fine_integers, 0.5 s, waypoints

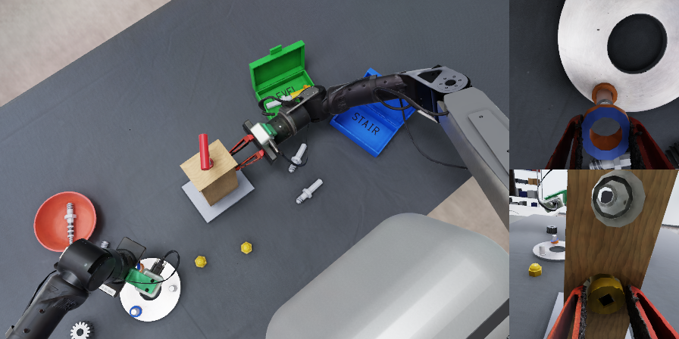R 444 -62 112, 5 100 0, 99 -5 11, 25. L 412 252 62, 1 -1 -100, -38 92 -1, 33. Camera 222 61 919, 21 -17 -96, -63 -77 0
44436,-6213,11169,-11920,-12703,-13233,2512,41221,25168,6180,-6097,30744,-129,3350

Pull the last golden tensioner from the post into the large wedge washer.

44320,-8262,11050,-11976,-12689,-13140,599,41292,25134,6179,-6076,30777,-101,2038
